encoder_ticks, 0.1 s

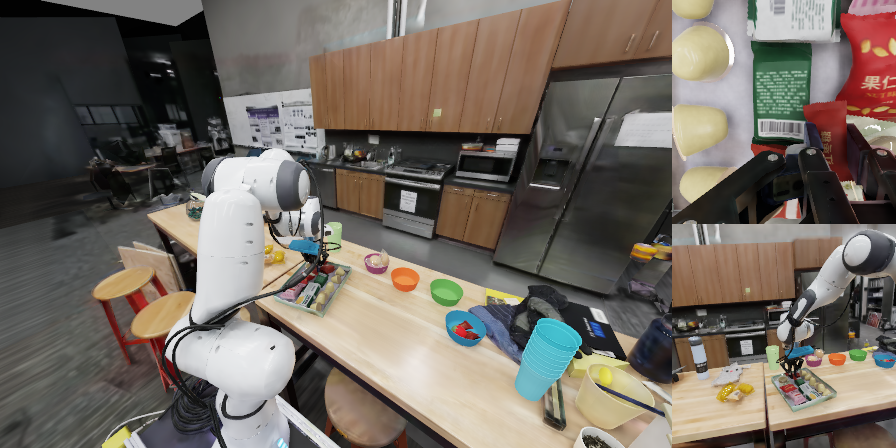R joints 13 20 9 -120 -5 139 19, 535 217 59, -3 -1 -100, -12 99 -1, 22. Camera -127 -335 701, 75 49 -44, 52 -85 -5
2194,2271,2153,683,1986,3633,2259,22

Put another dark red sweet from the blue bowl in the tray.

2194,2283,2153,681,1984,3663,2261,38
